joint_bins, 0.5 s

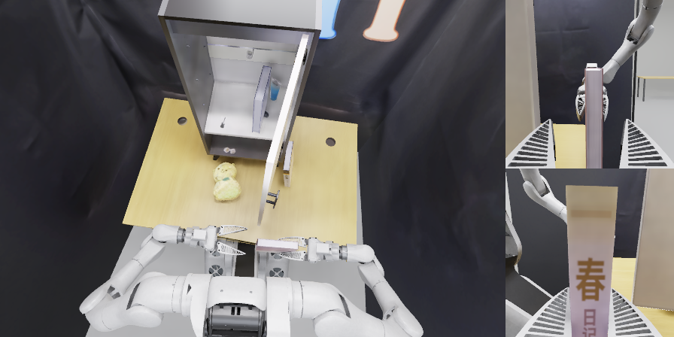R joints -117 -62 -2 -92 43 45 70, 168 -155 220, 7 98 -21, 100 -7 0, 48. L joints 102 53 15 -106 -34 -30 -65, 182 6 263, -4 -100 -6, -100 4 0, 89. Camera 51 -27 1420, 37 0 -93, 4 -100 1

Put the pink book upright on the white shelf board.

130 112 114 130 134 139 117 10 120 141 146 132 123 115 136 191
